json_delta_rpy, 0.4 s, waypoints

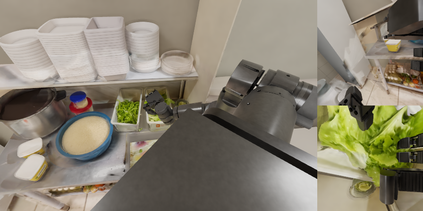R 497 -576 119, -13 -21 -97, -58 81 -10, 66, tips -59 -54 144, -77 -129 142, -53 -149 141, -6 -90 64. L 437 390 193, 80 33 -50, 32 -94 -11, 129, tips -62 47 147, -95 192 126, -74 219 119, -11 105 32. Base. Head -48 48. Camera 36 -44 893, 43 -53 -73, -77 -64 1

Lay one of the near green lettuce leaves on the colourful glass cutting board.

{"right": {"position": {"x": -13.8, "y": 10.2, "z": -1.1}, "rotation": {"roll": -0.2, "pitch": 0.0, "yaw": 0.1}, "grip": 0.55, "thumb": {"thumb_x": 0.1, "thumb_y": -0.5, "thumb_z": -0.3}, "index": {"index_x": 0.0, "index_y": -0.1, "index_z": 0.0}, "middle": {"middle_x": 0.4, "middle_y": 0.8, "middle_z": -0.2}, "ring": {"ring_x": 0.0, "ring_y": 0.1, "ring_z": -0.2}}, "left": {"position": {"x": 0.0, "y": 0.0, "z": 0.1}, "rotation": {"roll": -0.1, "pitch": 0.0, "yaw": 0.0}, "index": {"index_x": -0.1, "index_y": 0.1, "index_z": 0.0}}, "base": {"forward": -0.1, "left": 0.0, "turn_left": 0.0}, "head": {"pan": 0.1, "tilt": -0.1}}
